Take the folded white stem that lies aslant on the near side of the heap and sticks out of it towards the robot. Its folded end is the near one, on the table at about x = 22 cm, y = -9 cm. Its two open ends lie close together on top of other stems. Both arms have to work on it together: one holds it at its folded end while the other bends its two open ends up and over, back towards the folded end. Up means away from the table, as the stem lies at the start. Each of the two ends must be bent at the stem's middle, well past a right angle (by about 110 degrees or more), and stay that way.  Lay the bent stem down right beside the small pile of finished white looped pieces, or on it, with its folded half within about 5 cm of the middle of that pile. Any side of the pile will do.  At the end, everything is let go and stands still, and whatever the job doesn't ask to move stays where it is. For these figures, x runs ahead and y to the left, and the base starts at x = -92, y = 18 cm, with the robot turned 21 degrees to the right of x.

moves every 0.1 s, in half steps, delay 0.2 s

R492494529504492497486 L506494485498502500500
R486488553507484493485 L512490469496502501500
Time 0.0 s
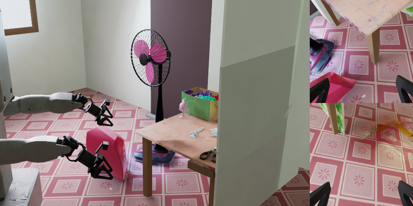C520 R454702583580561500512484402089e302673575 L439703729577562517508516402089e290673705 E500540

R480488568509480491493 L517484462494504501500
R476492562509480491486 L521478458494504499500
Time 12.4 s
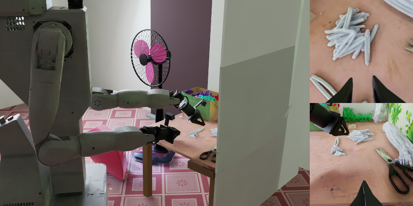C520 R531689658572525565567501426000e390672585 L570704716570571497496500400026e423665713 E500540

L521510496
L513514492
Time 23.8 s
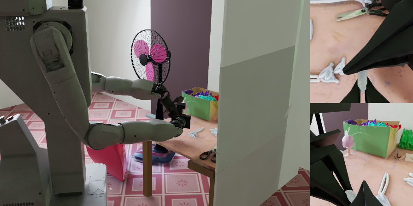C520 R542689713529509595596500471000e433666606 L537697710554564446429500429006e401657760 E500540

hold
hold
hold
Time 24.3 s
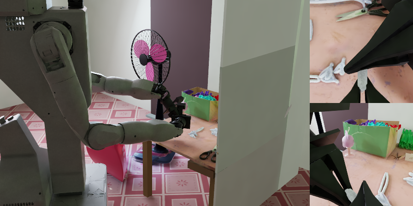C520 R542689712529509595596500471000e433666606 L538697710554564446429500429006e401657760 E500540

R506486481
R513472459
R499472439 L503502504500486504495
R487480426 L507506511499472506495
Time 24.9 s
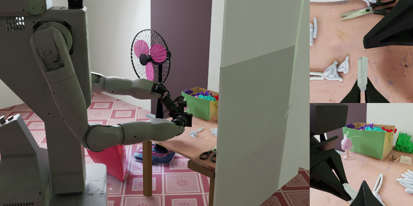C520 R543683705529508595596499471000e432667600 L539696713558565451435501424006e401657759 E500540

R471496438 L500516502499474510495
R472488448 L505508507499474506495
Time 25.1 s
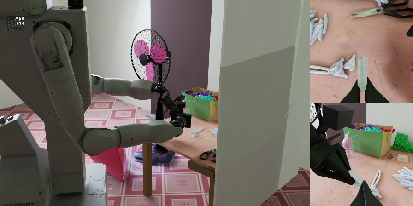C520 R540683698529508595596499471000e429668595 L539697713561566456441500419006e399659755 E500540

R477492441 L504508500499476506495
R474490434 L502512502499472508495
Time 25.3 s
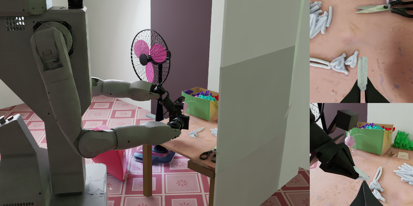C520 R537682694528508596596500471000e426669591 L540698715563568462449499414006e398662752 E500540

R475496443 L500512500497476508495
R486502468 L500510496497474508495
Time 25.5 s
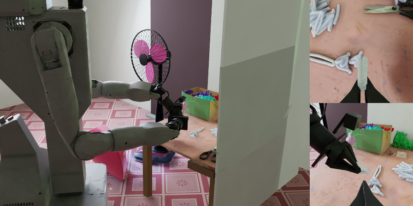C520 R535680688529508595596500471000e423669587 L541698716565569469458499409006e398664747 E500540

R497500492 L503512504499466510495e502520438
L507512505497462510495e505522422
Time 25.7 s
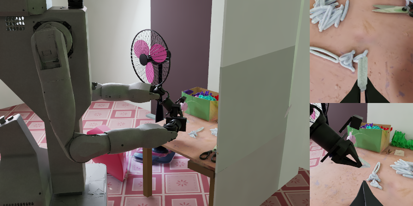C520 R533680682529509595596499471000e420669582 L541699717567570475467498406006e397666742 E500540

L506514499497466510495
L506514501497464508495
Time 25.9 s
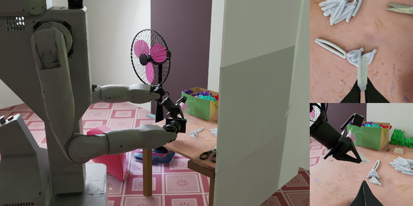C520 R533681681529509595596500471000e419669581 L542700719567572485480498402006e398668735 E500540

L506516499497462510495
L504520498499462510495
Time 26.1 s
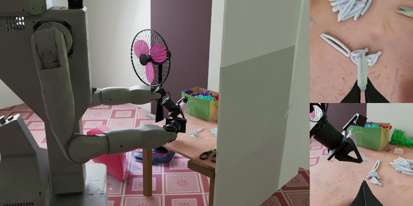C520 R533681682529509595596500471000e419669581 L543700721567574494493498400006e399670727 E500540

L506518501499464512495
L512514520501460510495e533498440
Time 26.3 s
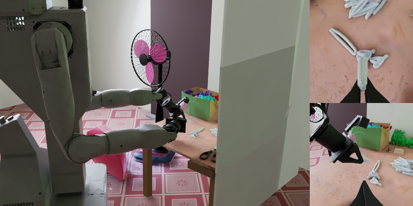C520 R533681682529509595596500471000e419669582 L543702721565576503508497400006e400671719 E500540

L518512504495466507495
L512528499499470506495
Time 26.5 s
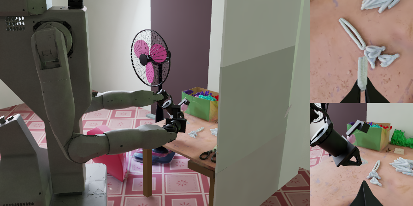C520 R533681682529509595596500471000e419669582 L543704724560579513522500402006e402671715 E500540

L507540489498480504495
L505538491498488504495e513496493
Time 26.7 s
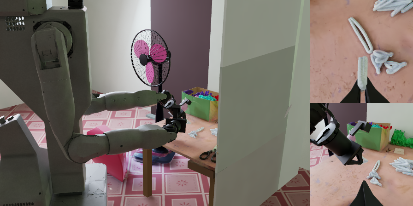C520 R533681682529509595596500471000e419669582 L545706726557580521535500406006e406671708 E500540

L502532502500492504495e506498521
L499528512
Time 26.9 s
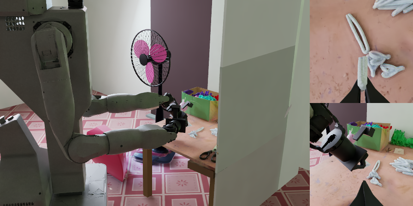C520 R533681682529509595596500471000e419669582 L546709723555580523540499408006e408670703 E500540

L503518512
L500516502
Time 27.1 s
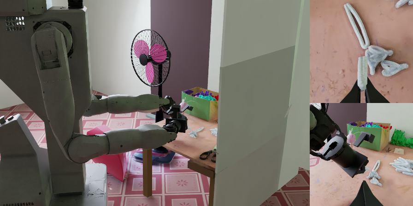C520 R533681682529509595596500471000e419669582 L545713723553582523542499409006e408670705 E500540

L500516502e499500526
L500516498e499500528
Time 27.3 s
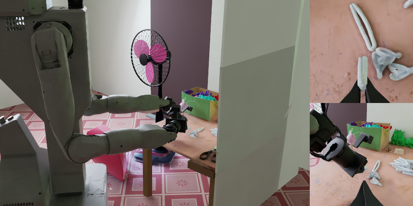C520 R533681682529509595596500471000e419669582 L545715725553581525543500410006e408670706 E500540

L499518506
L500512518
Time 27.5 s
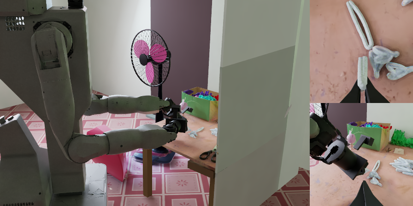C520 R533681682529509595596500471000e419669582 L546716722553581523542498409006e408670707 E500540

L501506506
hold
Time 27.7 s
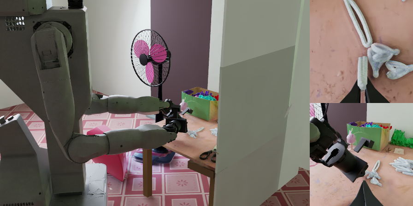C520 R533681682529509595596500471000e419669582 L546718723553581524542499409006e408670709 E500540

hold
hold
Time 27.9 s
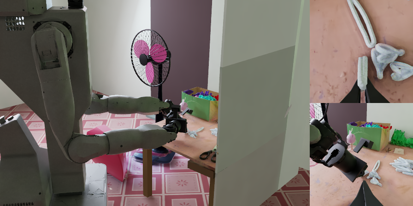C520 R533681682529509595596500471000e419669582 L546718724553581524542499409006e408670710 E500540

hold
L500500502500500500514
L500500502500500500511
L500500500500500500508
hold
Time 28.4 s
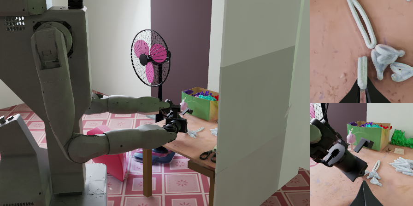C520 R533681682529509595596500471000e419669582 L546718724553581524542500409011e408670710 E500540

hold
hold
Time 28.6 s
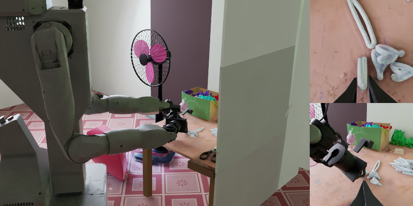C520 R533681682529509595596500471000e419669582 L546718724553581524542500409015e408670710 E500540

L494478497
L489456495
L481438490
L474436483
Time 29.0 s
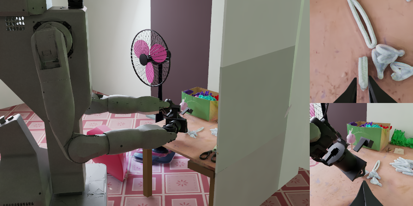C520 R533681682529509595596500471000e419669582 L545716725553581525542500409015e408670709 E500540

L459434473e464508484
L449432470e458508479
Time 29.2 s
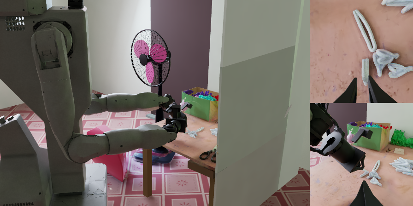C520 R533681682529509595596500471000e419669582 L544708725553580526543501410015e407671708 E500540

L468458482
L487490488
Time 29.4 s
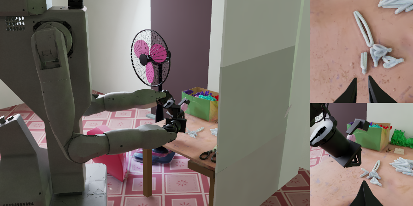C520 R533681682529509595596500471000e419669582 L540701722553581526543500410015e404671706 E500540

L495508495
L496502498
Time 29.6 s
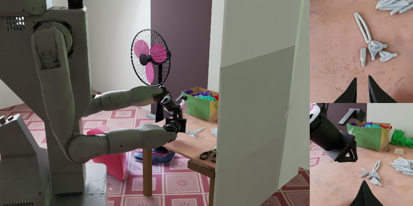C520 R533681682529509595596500471000e419669582 L537697721554580525543500410015e401672705 E500540

hold
hold
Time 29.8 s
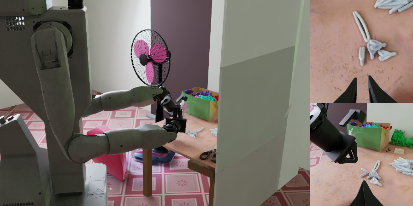C520 R533681682529509595596500471000e419669582 L537697720553581525543500410015e401672705 E500540

hold
hold
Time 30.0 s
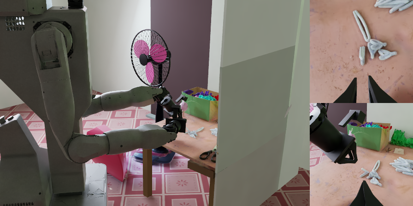C520 R533681682529509595596500471000e419669582 L537697720553581525543500410015e401672705 E500540

hold
hold
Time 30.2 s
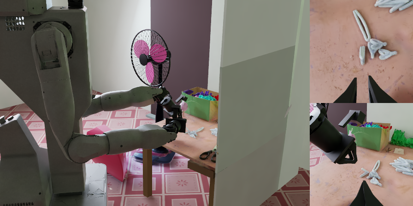C520 R533681682529509595596500471000e419669582 L537698720553581525543500409015e401672705 E500540

hold
hold
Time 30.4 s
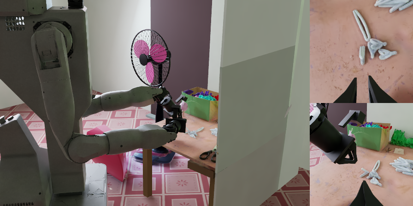C520 R533681682529509595596500471000e419669582 L537698720553581525543500409015e401672705 E500540

hold
hold
